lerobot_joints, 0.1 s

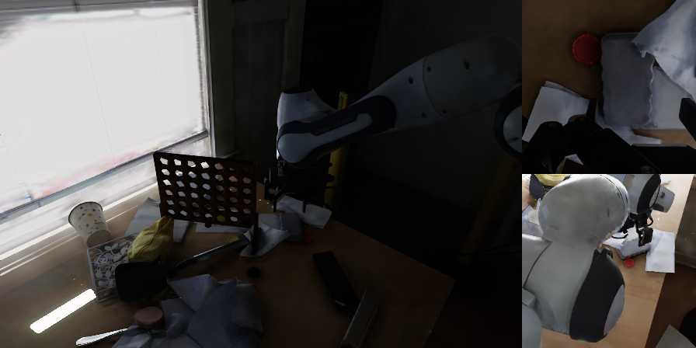R joints -1 53 -1 -72 0 125 46, 750 -17 64, -1 0 -100, 73 69 0, 77. Camera 285 591 653, 58 -62 -53, -72 -69 1
{"j1.pos": -0.7, "j2.pos": 52.6, "j3.pos": -1.0, "j4.pos": -72.3, "j5.pos": 0.2, "j6.pos": 124.9, "j7.pos": 46.2, "grip.pos": 87}

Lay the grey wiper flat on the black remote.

{"j1.pos": -1.0, "j2.pos": 54.3, "j3.pos": -0.8, "j4.pos": -74.0, "j5.pos": 0.1, "j6.pos": 128.5, "j7.pos": 45.5, "grip.pos": 88}
